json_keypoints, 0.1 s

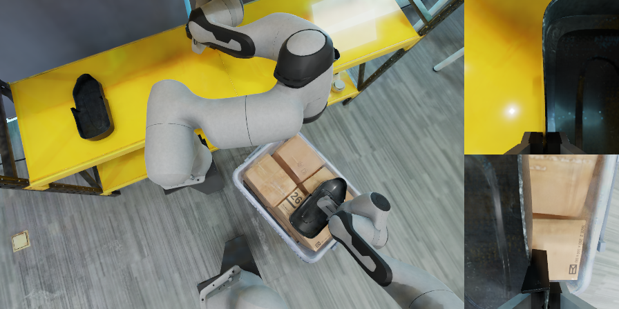R 442 -189 -101, -29 -18 -94, 34 -94 7, 2. L 232 672 128, -10 2 -100, 77 63 -6, 3. Camera 70 33 906, 9 21 -97, 92 -38 0
{"right": {"points": [476.9, -167.3, 11.9, 438.2, -178.0, -101.7, 445.9, -199.0, -100.1]}, "left": {"points": [243.4, 668.9, 247.2, 240.9, 678.8, 127.1, 223.0, 664.2, 128.5]}}

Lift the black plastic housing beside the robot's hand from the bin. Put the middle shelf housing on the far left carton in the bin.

{"right": {"points": [470.8, -172.5, 21.2, 432.1, -183.7, -92.3, 438.7, -202.6, -90.9]}, "left": {"points": [249.5, 656.8, 248.3, 246.2, 665.9, 128.3, 230.2, 654.0, 129.5]}}
